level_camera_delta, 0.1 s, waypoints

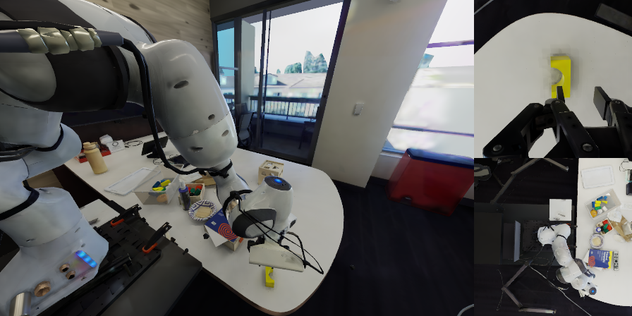R 96 568 325, -1 100 0, -99 -1 16, 40. Camera 655, 0 44 90, 100 1 0

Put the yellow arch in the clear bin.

R509504498500501499500
